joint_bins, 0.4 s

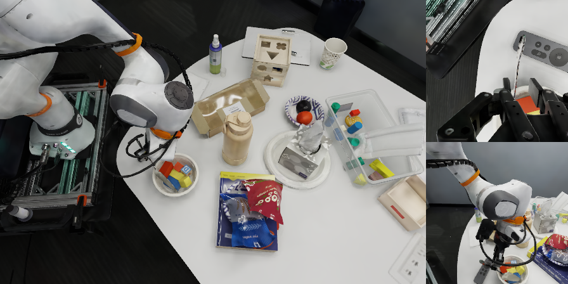R joints -19 -3 -2 -152 -6 128 31, 289 -126 133, -38 6 -92, 69 68 -24, 30. Camera 468 -508 918, 3 46 -88, 100 -6 0

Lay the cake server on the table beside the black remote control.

128 132 128 125 127 135 129 88
